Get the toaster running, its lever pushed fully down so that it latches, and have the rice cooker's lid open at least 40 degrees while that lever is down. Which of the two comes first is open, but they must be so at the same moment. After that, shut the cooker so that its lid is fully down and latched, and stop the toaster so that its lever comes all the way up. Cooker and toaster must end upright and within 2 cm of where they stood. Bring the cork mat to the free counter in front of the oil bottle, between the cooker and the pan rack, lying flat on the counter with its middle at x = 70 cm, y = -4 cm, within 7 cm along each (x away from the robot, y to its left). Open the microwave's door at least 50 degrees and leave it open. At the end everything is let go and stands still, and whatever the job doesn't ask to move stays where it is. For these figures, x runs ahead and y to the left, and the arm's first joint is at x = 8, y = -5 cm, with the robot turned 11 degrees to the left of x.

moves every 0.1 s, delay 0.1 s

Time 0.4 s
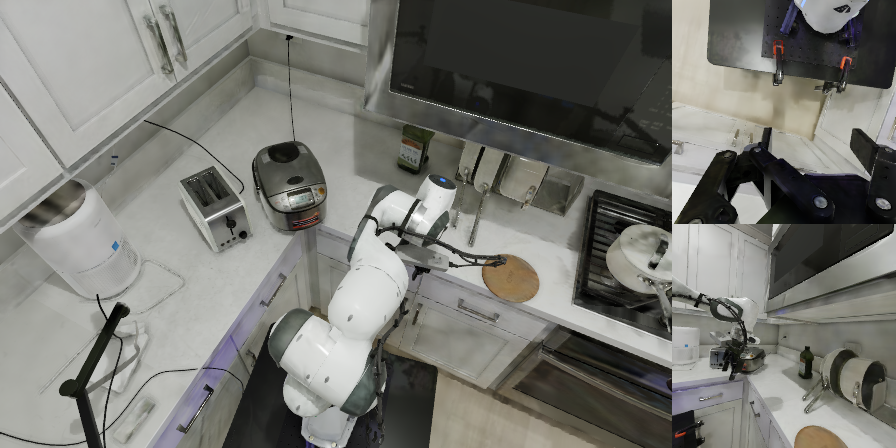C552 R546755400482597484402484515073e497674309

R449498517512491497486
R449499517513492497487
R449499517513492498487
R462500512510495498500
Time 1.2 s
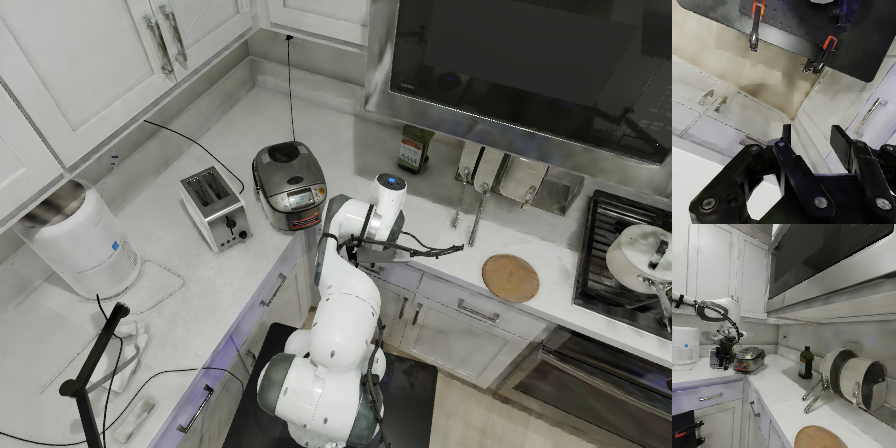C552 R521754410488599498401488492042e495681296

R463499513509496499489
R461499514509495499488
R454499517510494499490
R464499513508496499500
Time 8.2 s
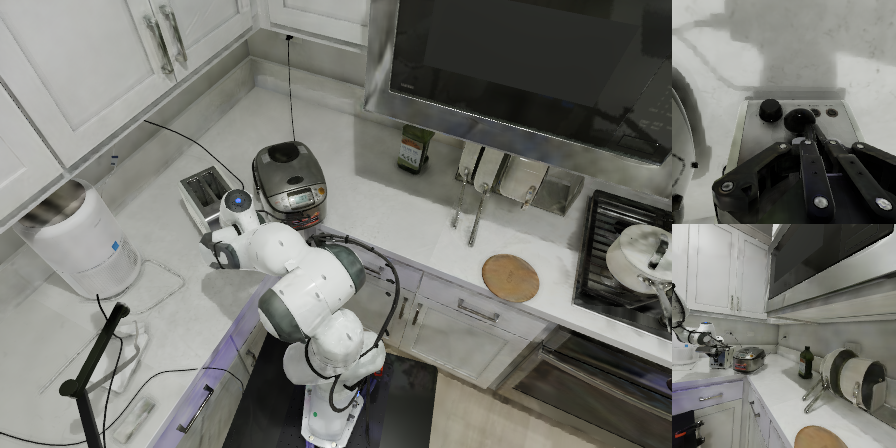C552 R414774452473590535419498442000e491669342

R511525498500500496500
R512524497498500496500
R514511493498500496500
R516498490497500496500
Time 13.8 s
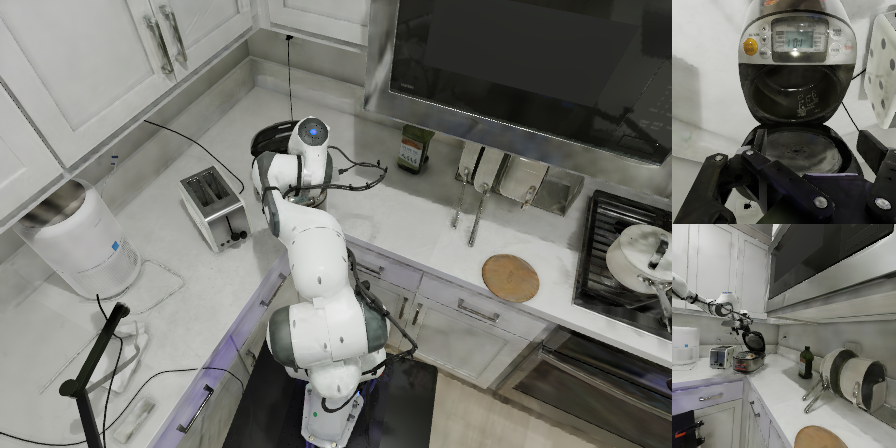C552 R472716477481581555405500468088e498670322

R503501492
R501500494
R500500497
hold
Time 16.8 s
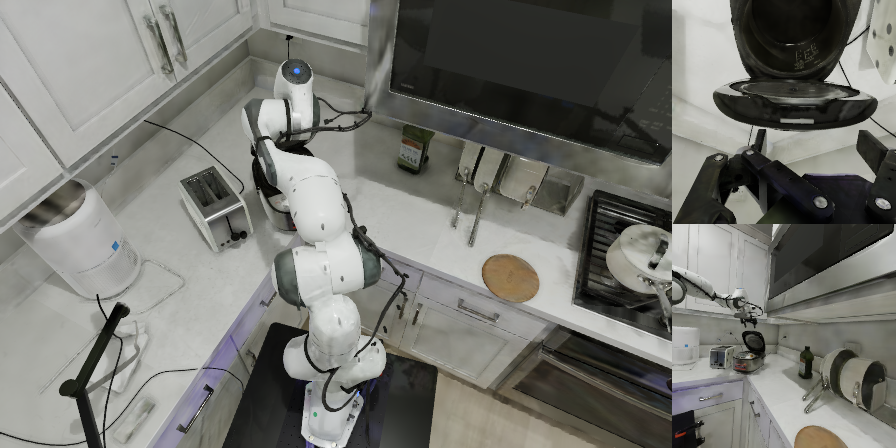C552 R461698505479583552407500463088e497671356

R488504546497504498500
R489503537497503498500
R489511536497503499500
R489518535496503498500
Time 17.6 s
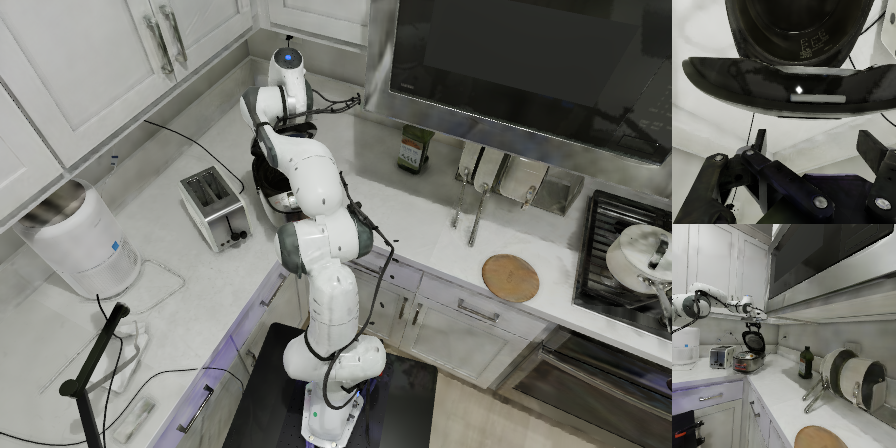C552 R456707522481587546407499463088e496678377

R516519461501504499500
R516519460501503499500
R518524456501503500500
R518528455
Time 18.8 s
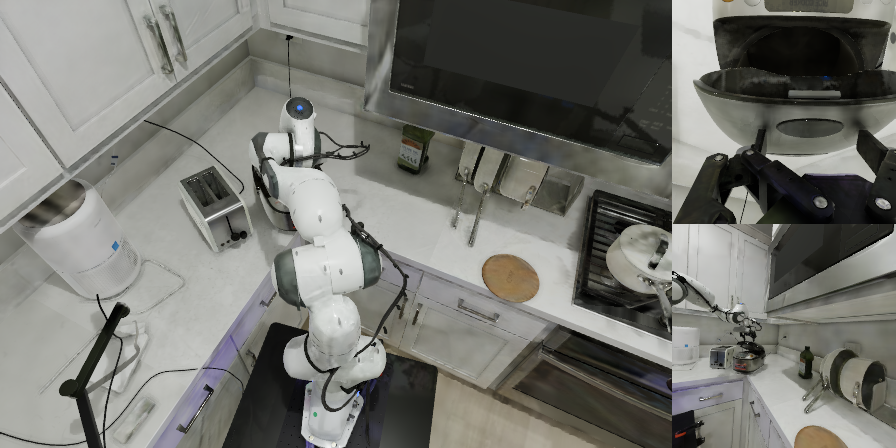C552 R463730501482587545406498465088e497670354

R511532477
R510534478
R510535480
R509532482
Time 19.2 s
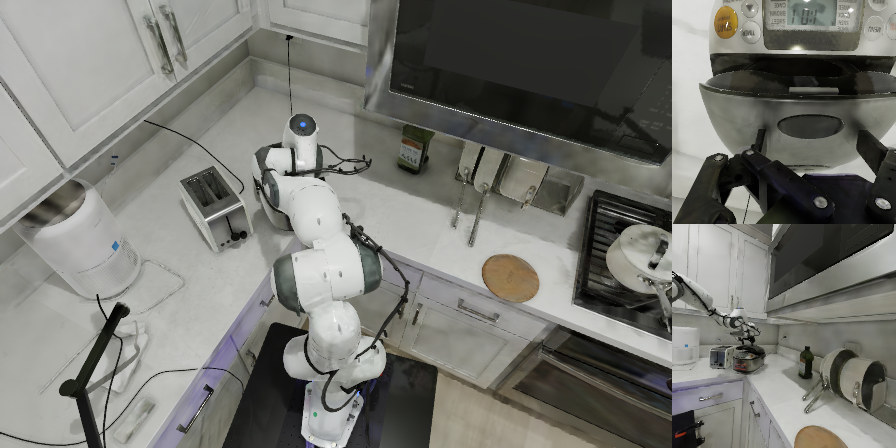C552 R465740497482587545406498466088e497669351

R507528484
R506530485
R506534485
R505538484
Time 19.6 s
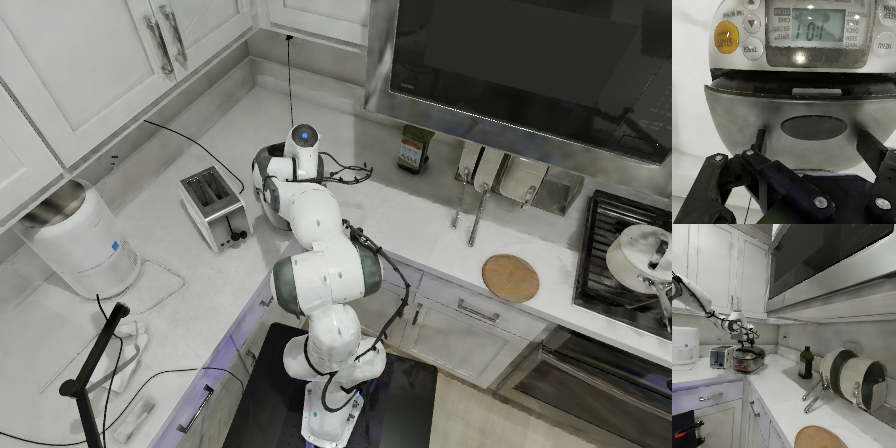C552 R466743496482586548406499466088e497669349

R505542484
R505545485497500498500
R505547485497500498500
R505547486497500498500
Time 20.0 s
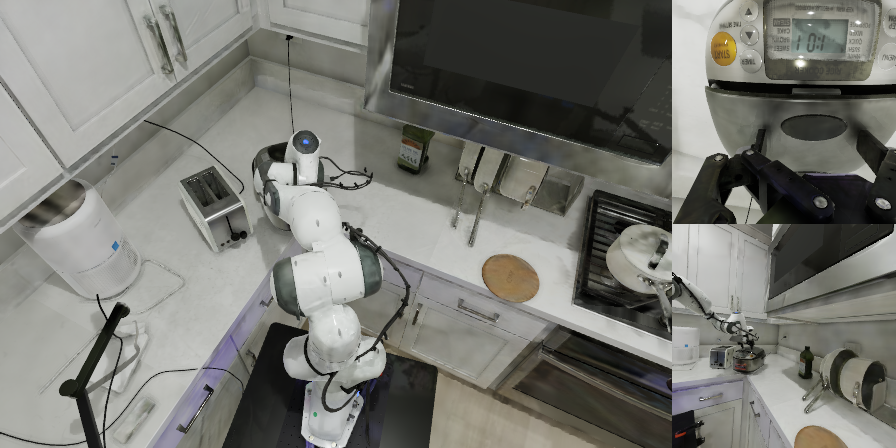C552 R466747495482585549406499466088e497669349

R504546487497499498500
R504544487497499498500
R504544487496499498500
R505530485496499497500
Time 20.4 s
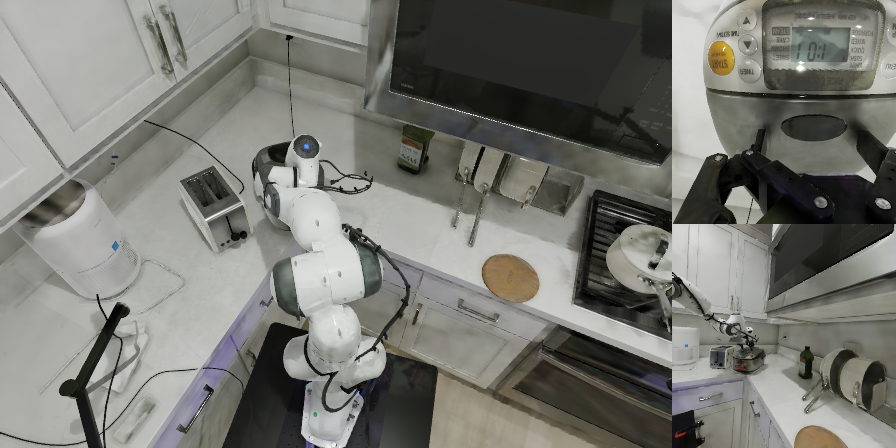C552 R466748495481584551406499467088e497669349

R505517483495499497500
R507494479495499497500
R508471476495499497500
R503463467497498494484
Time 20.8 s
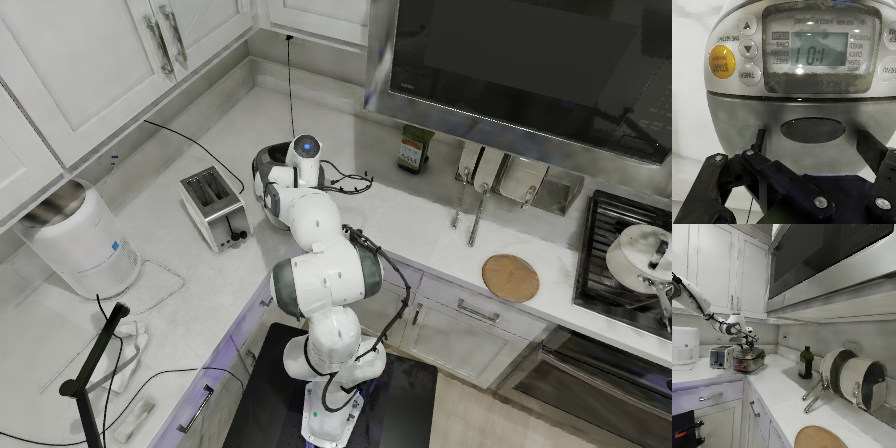C552 R466748493481585549406499466088e497669347

R498459461499498491484
R495466456500498488487
R491482451500499486475
R489497448501499485479
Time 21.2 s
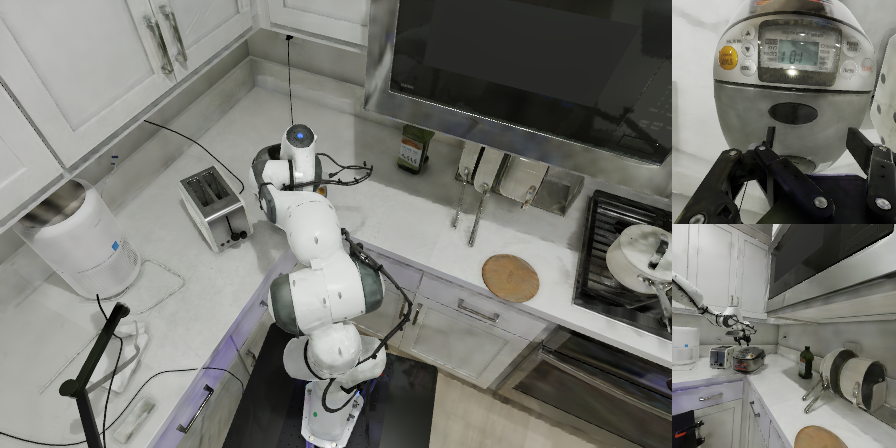C552 R464737485485588546408504462071e497669338

R489508446501499484481
R495510456501501487490
R496511456501501487479
R496510455502501486479
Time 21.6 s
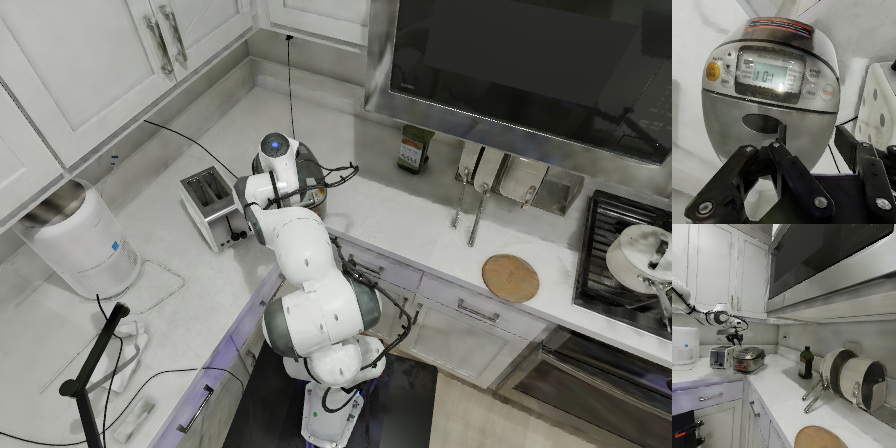C552 R458737473493589545411515458050e495669329

R493511451502500485482
R496509459503501488491
R493511460503500488484
R491513461504500488484
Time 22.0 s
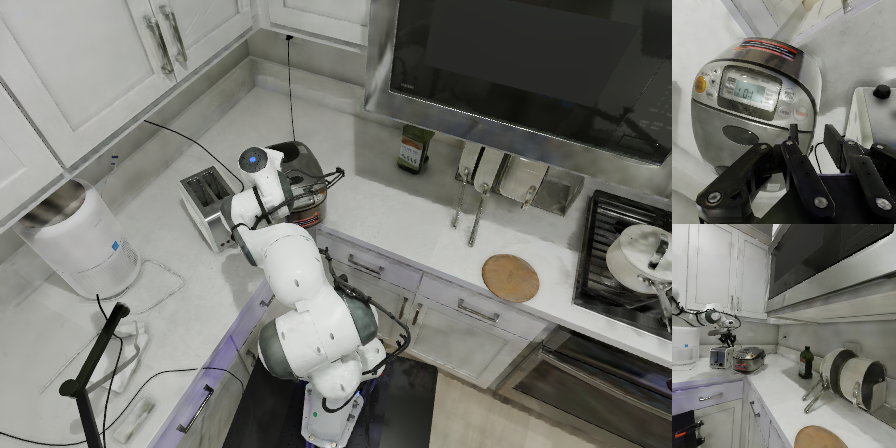C552 R453739462502589545414525454029e494671321

R486517459504499488486
R490514466504500490495
R488516469505500492490
R485518472506500493490
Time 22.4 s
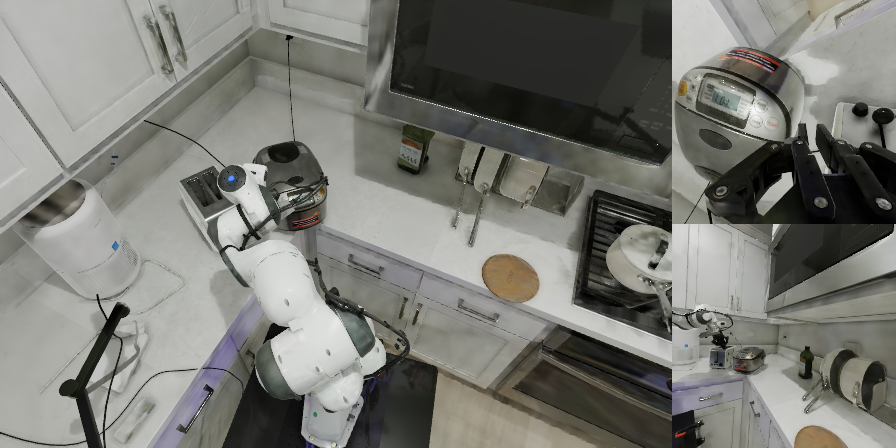C552 R446743453507588546419532451013e492673314

R480522472507499493492
R484518479507500494500
R481520484508499496500
R478522489509498498500
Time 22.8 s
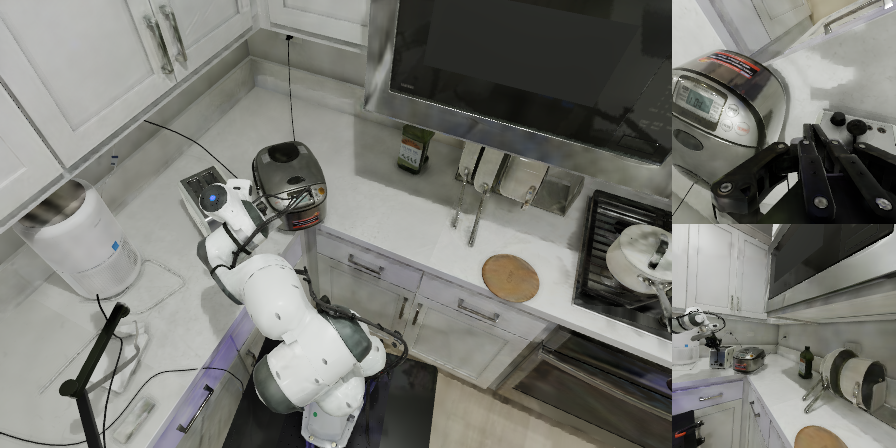C552 R439748445510587548422537449003e491674311

R473526490509498500490
R480522493508499500497
R477524495507498501497
R474526498508498502500
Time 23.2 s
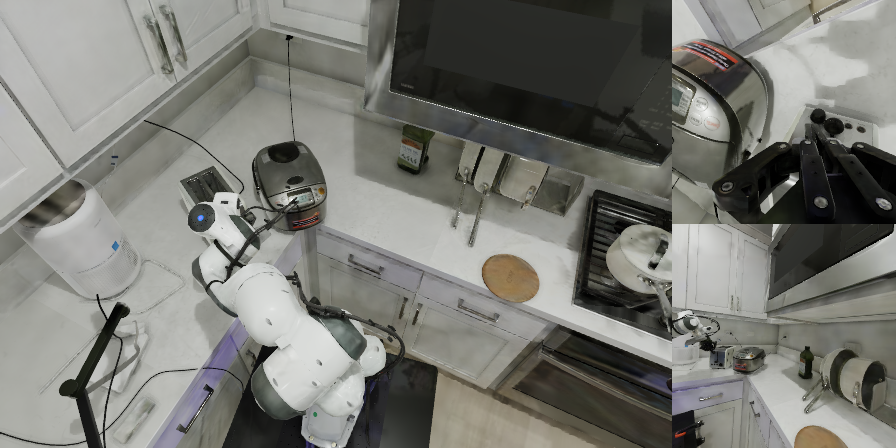C552 R430754441508584553424540448000e490675310

R469530500508497502500
R477526501507498502500
R476527502506498502500
R476526502507498503500
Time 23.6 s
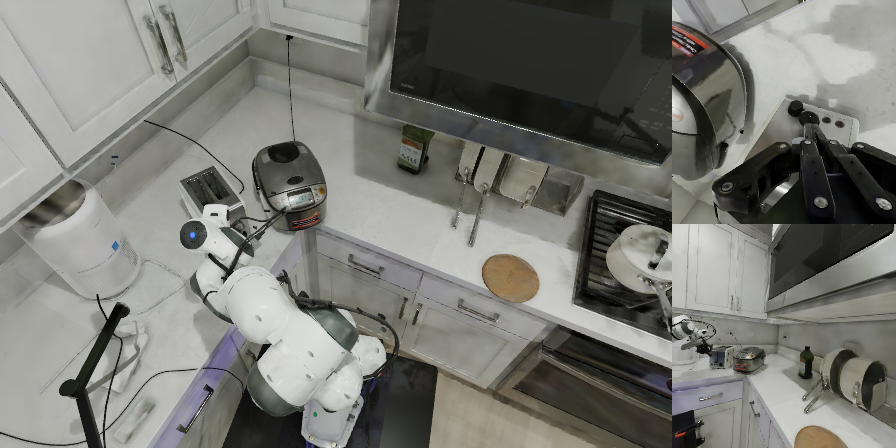C552 R421761440504582557426541447000e487674312

R476526502507498503500
R478525501506498502500
R485520501505499502500
R488516502504500502500
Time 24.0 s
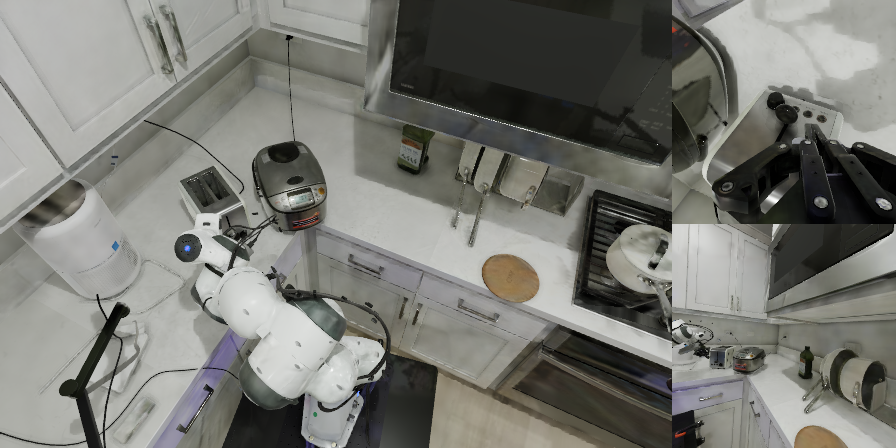C552 R412767439500579561426541446000e482674315

R490513502504500502500
R491512502504500501500
R492511502504499501500
R492510502503499501500
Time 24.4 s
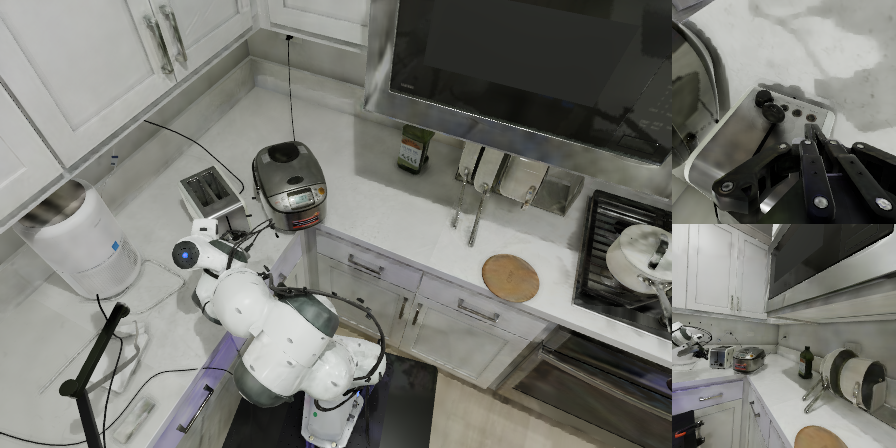C552 R409770439499578562427542446000e479675316

R493510503503500501500
R493510503503500501500
R493509503503500502500
R495507503
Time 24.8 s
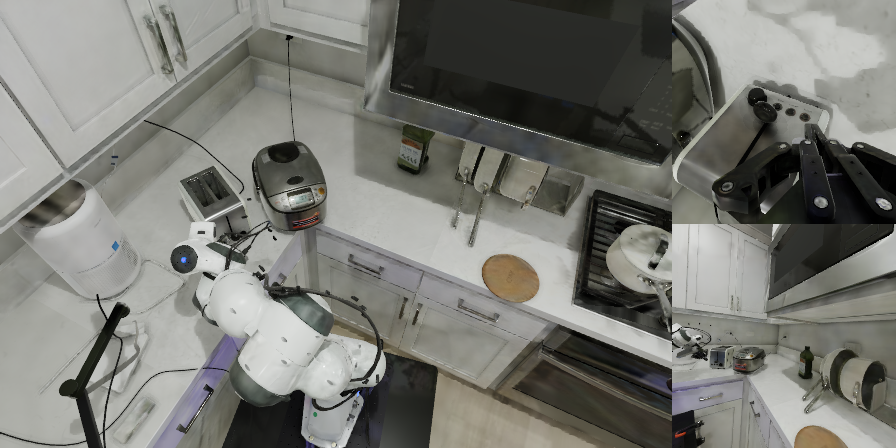C552 R407772439498577564427542446000e477675317

R497506503
R499505502
R499504502
R500504502
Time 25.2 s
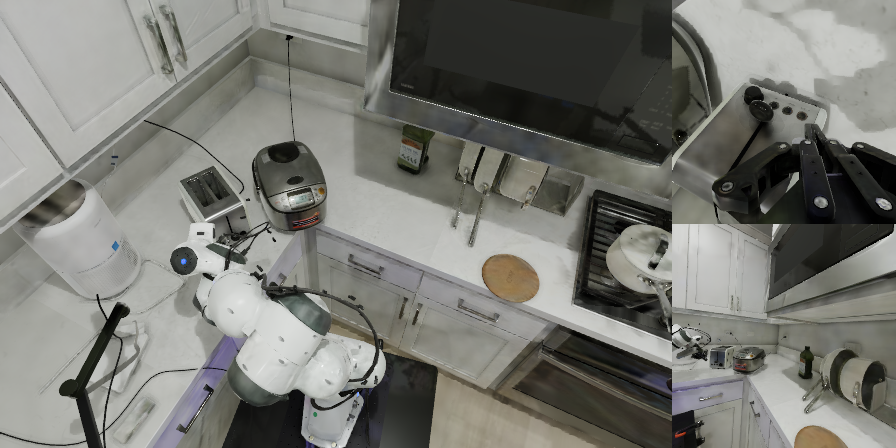C552 R406772439497577564427542446000e476675317

R500504502
R500504502
R501504501
R501503500
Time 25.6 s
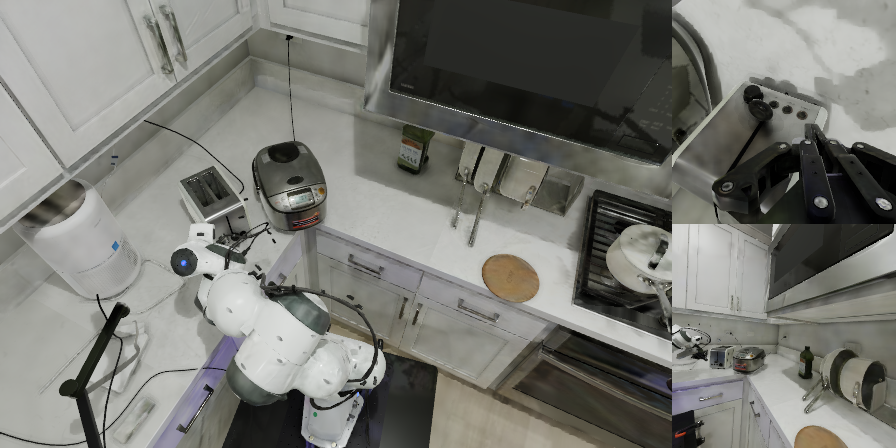C552 R405773440497576565426542447000e476676317

R501502500
hold
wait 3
R504509502
R506516506
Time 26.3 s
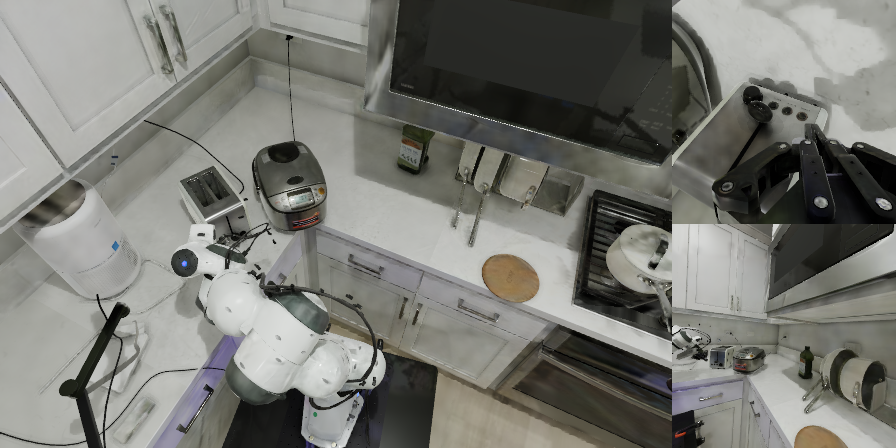C552 R406773440497576565426542447000e475676318

R509524509
R510527511
R508526512
R506523512
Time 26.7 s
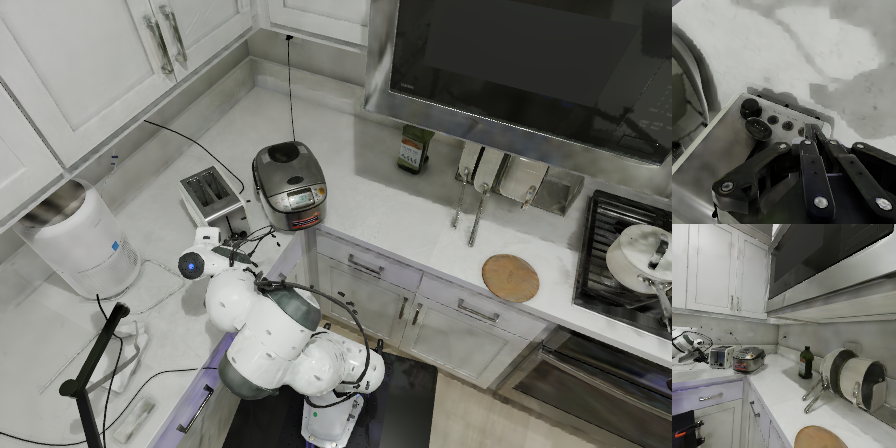C552 R408780442497576565426542447000e471676320

R503515510
R498508510
R494502510
R493498508
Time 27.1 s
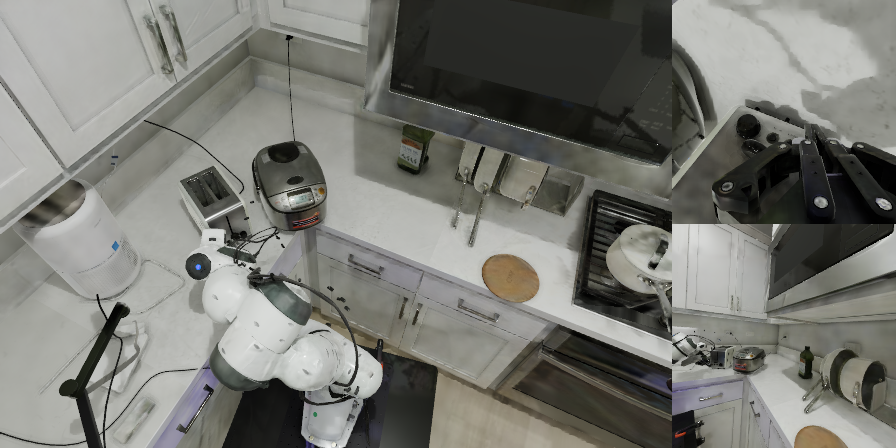C552 R410786445497576565426542447000e467677324

R491496509
R491495510
R491495510
R491495511
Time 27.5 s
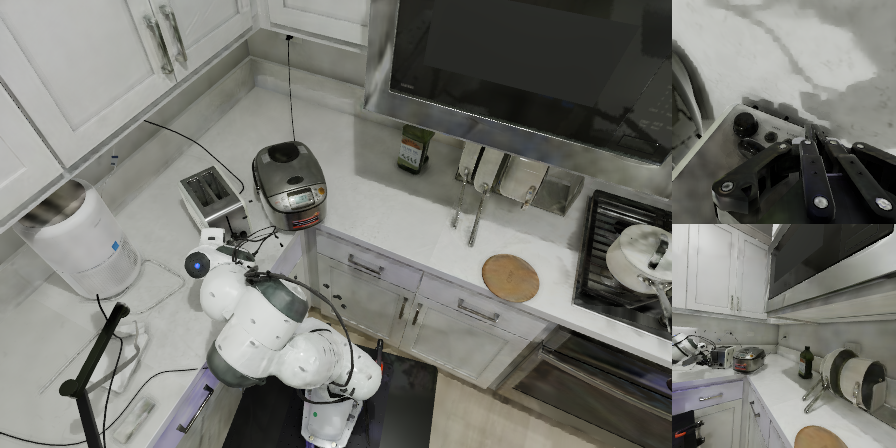C552 R408786446497576565426542447000e465678326

R491495511
R491495510
R493495508
R494495506
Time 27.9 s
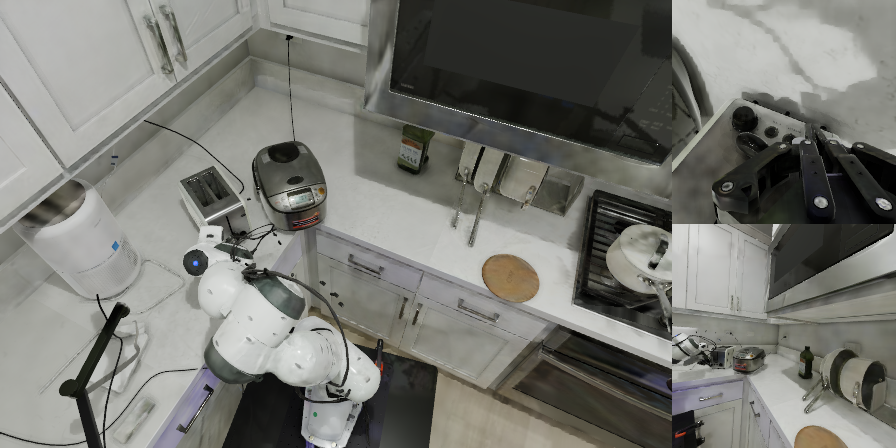C552 R407786449497576565426542447000e464678327

R495495504
R496495504
R496495504
R496495504
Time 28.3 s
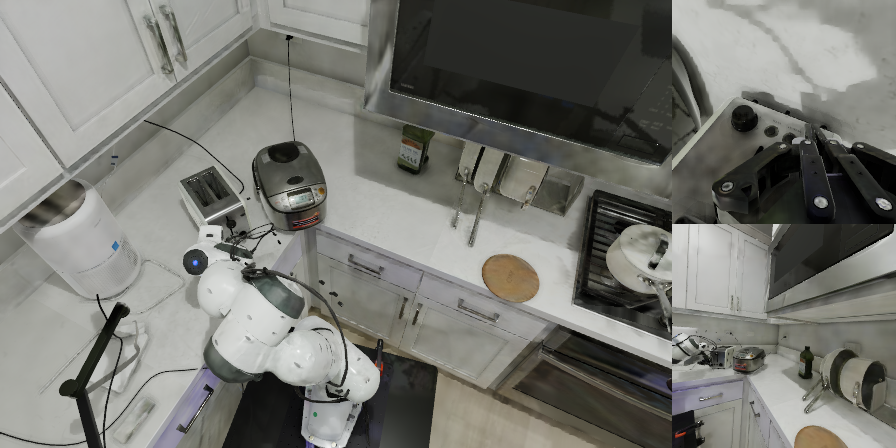C552 R407786449497576565426542447000e463679328

R496495503
R496495503
R496495503
R496495503
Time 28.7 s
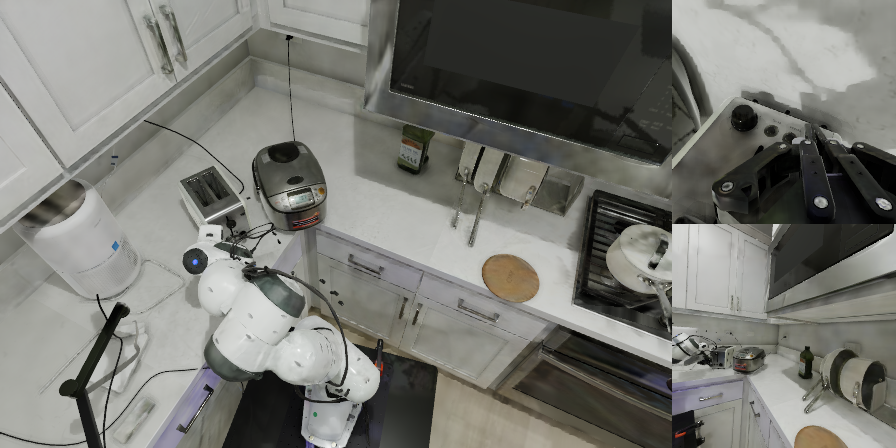C552 R407786449497576565426542447000e464678328

R496495503
R496495503
R500486494
R504476485
R513465475499500500500
R515472473
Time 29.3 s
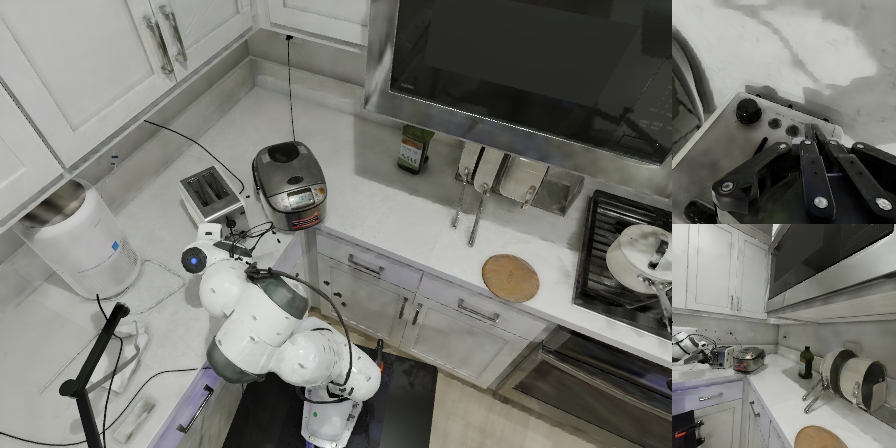C552 R406782448496575566425542448000e467677326

R525473463495501499500
R536482468491503500500
R546484472488505501500
R551485478487506502500
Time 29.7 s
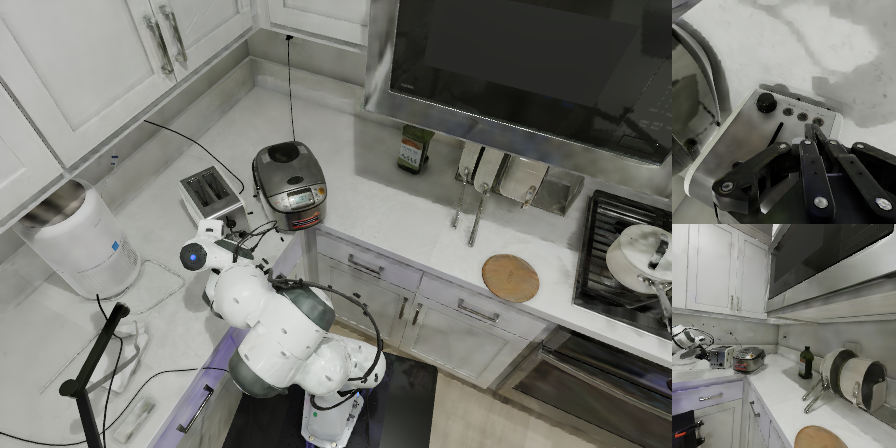C552 R412772442497577563423539449000e479674319

R540491483490504501500
R539492485490505502500
R541492485489506503500
R548490485487507504500
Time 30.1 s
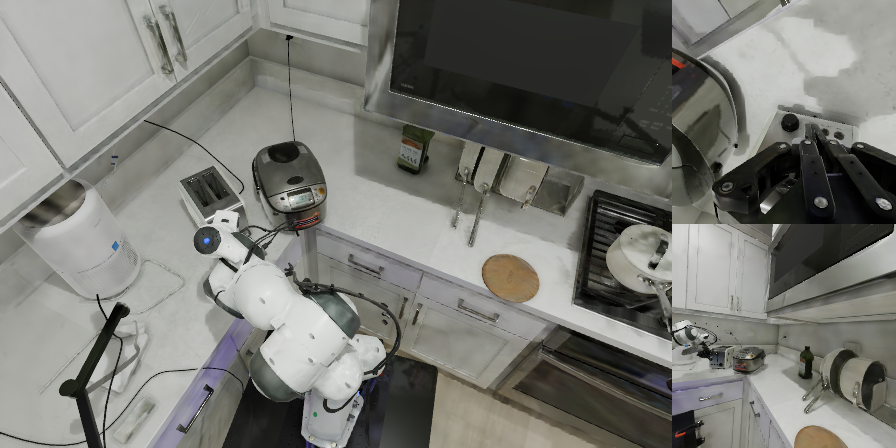C552 R424768441499584555419531451000e489673317

R537492486490504503500
R537491485489504504500
R538492483488505504500
R544491483486506505500
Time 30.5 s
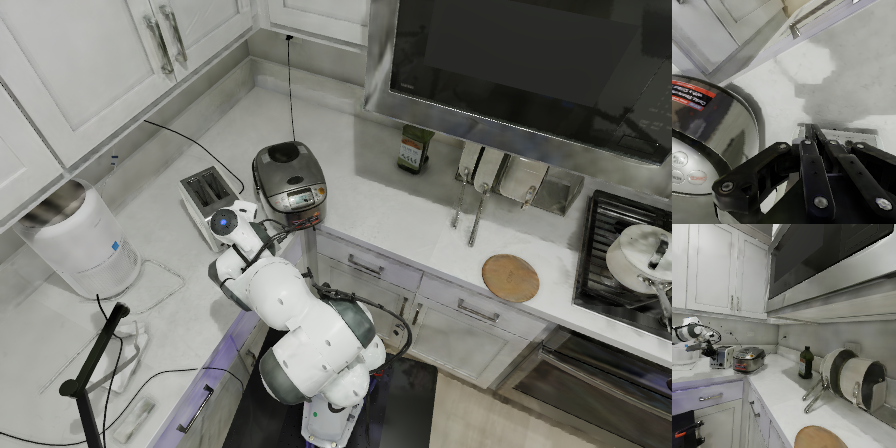C552 R436766441501589546414524455000e494673315

R533492484489504505500
R532491483490504506500
R532491482489505507500
R537490481488506507500
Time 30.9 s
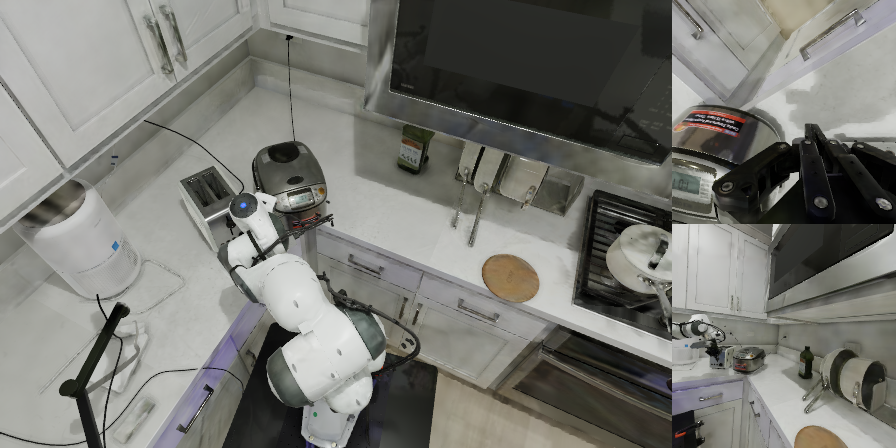C552 R449763440502593537410517461000e498673312

R527492483491504506500
R527492483492504507514
R529492482492505508505
R536492482491507509500
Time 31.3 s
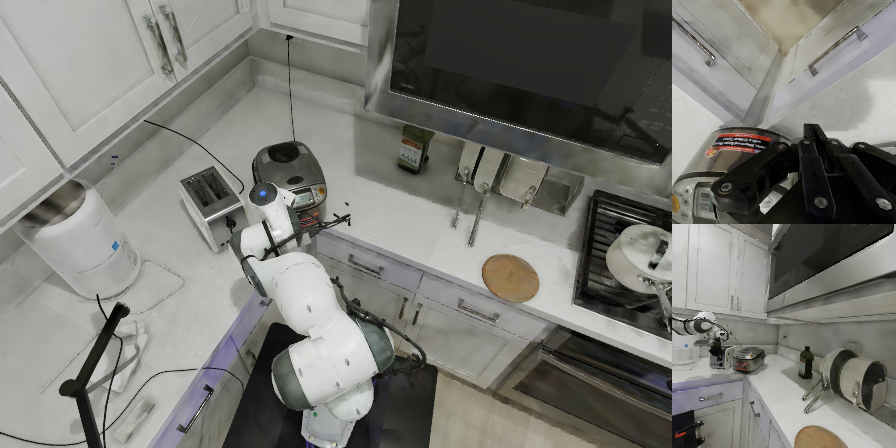C552 R460761439501596529406511468007e501674309

R529493484493505507495
R530494484494506508506
R531495482495506508505
R536496481495508509505
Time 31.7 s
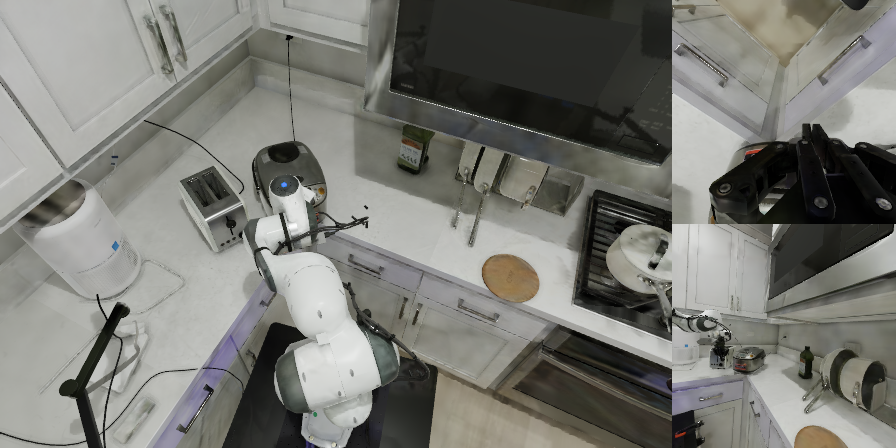C552 R472759437500597523403505477008e502675307

R527497482496505508500
R528499480497506508507
R529501478498507508507
R535502476498509509506
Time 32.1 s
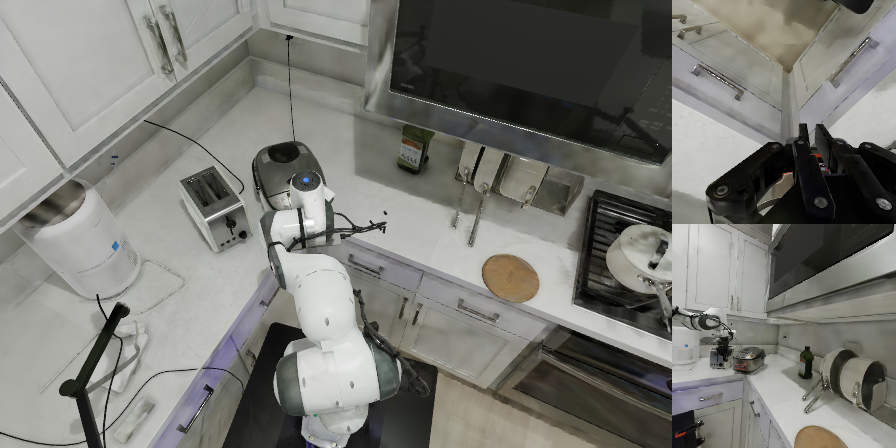C552 R483758436498598521401501487015e502677304

R525502478499506508500
R526503478500507508509
R527504477501508508509
R533505476502510509509
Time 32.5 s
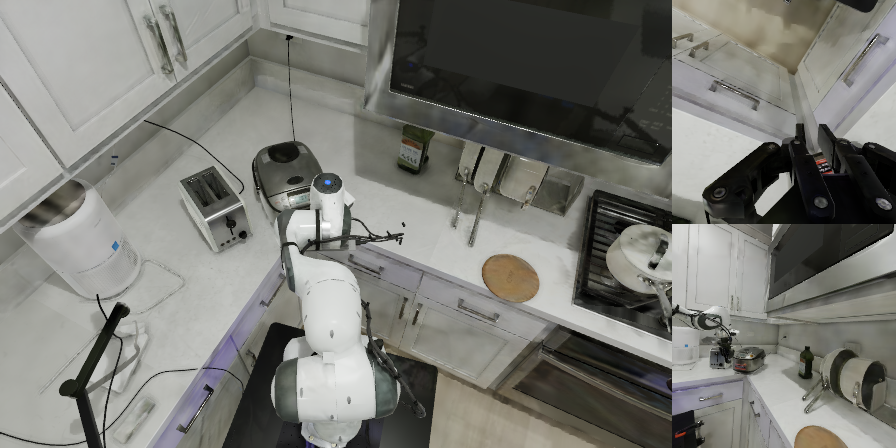C552 R495757433496598521400496498021e501679299

R524505478502507508500
R525505478502507508508
R526505478503508507508
R533506477503510507507
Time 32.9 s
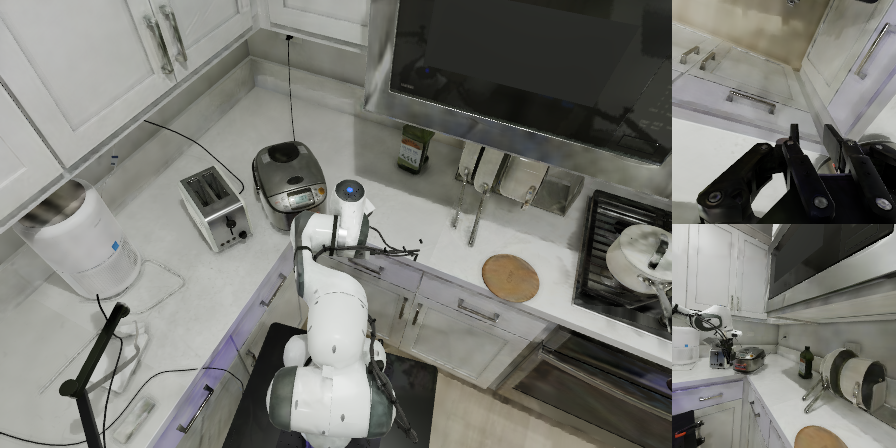C552 R506757430494597523401492511032e499682294

R524506480503507506500
R525506480503507506509
R527507480503508506509
R533507480504510507508
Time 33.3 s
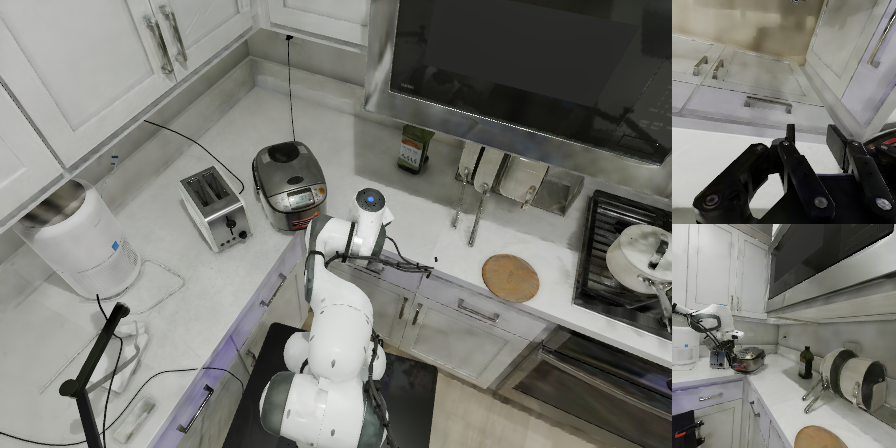C552 R517758426493596526403487523039e496685291

R524507483503507506500
R524507484504507506508
R526507484504507505509
R532508484504509506508
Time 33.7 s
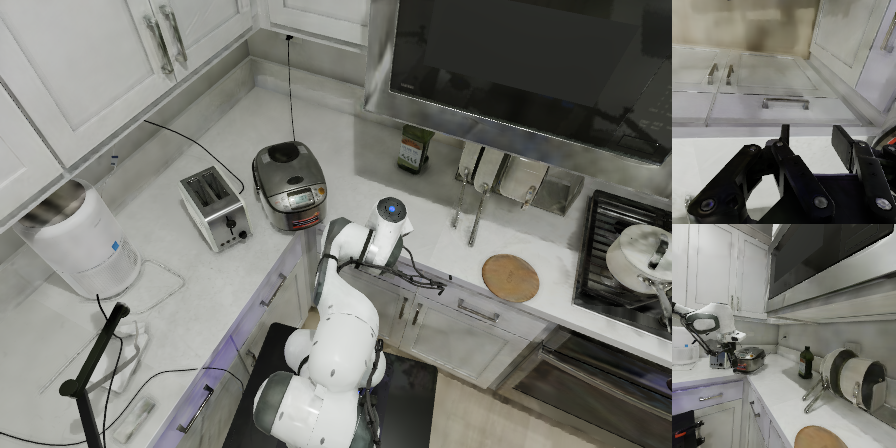C552 R529758422493596529408483534049e492686289

R523508487504506505500
R524508488505507505509
R526507489505508505509
R532508488506510505508
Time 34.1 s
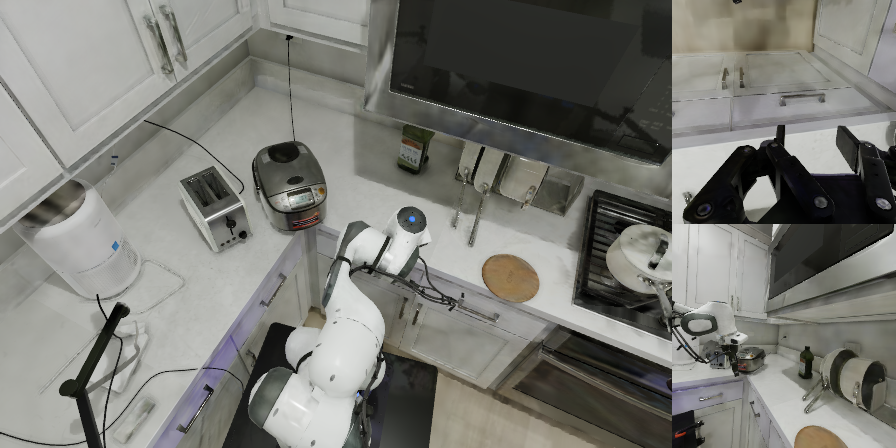C552 R540758417493595532413479545058e490687289

R524508491505507505500
R525509492504507505508
R528510493504508505508
R535510492504510505507
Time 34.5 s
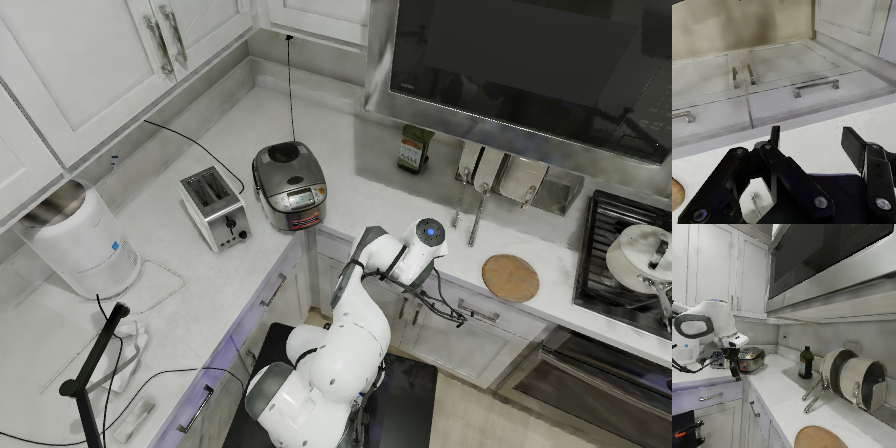C552 R550759414494593536420474554067e487686290

R527508494504507505500
R529508494504507505507
R531509495504507506507
R537510494505509506507
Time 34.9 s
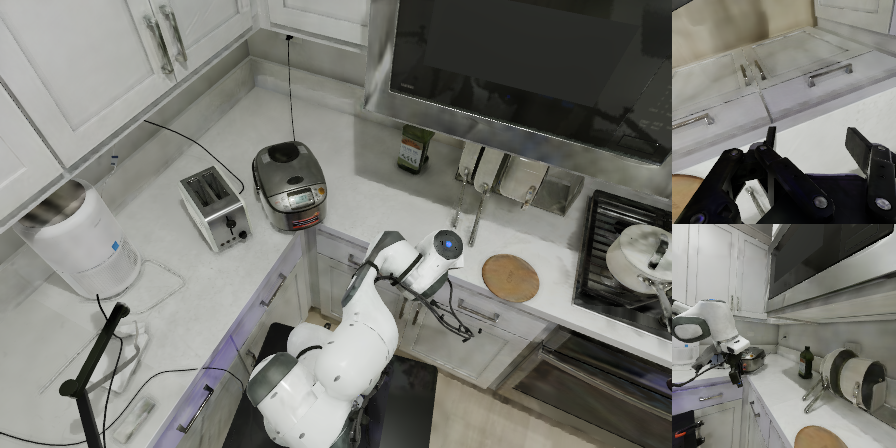C552 R561760410495592539428470563073e487685292

R528509496504506505500
R529511496505506506506
R530513497505507507505
R535514496507509508500
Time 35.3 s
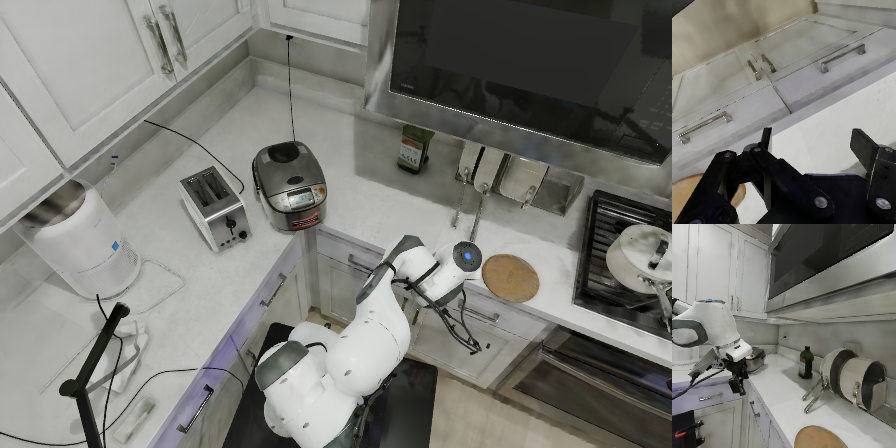C552 R572762407497591542437465570080e490682296

R526512499506506507500
R527514499506506507500
R529516500507507507500
R534518499508508508500
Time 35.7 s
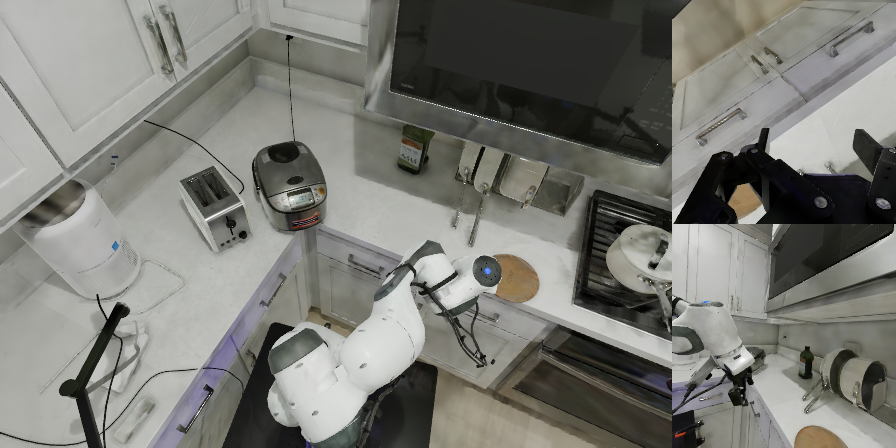C552 R583765403497589546447460575082e494679299

R525516502507505507500
R526517503507505507506
R527519505508506507506
R532522505509507508500
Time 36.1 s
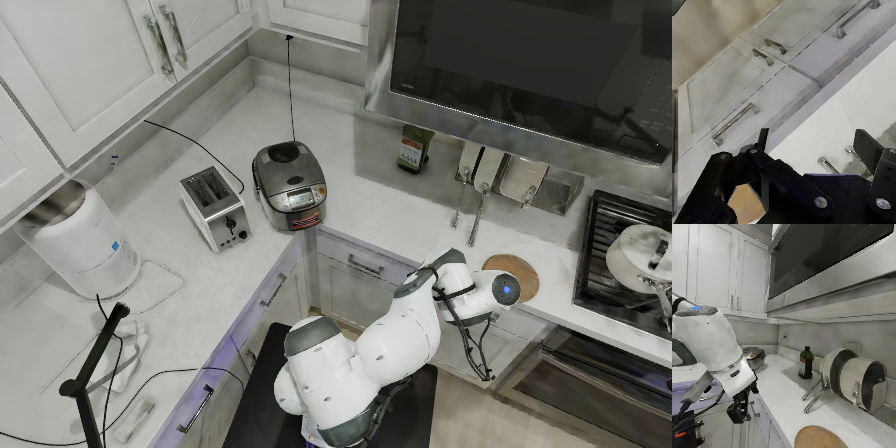C552 R593769399497586550457453577085e500677304

R524519506507505507500
R526521505507505507500
R528522506508505507500
R533525504509506508500
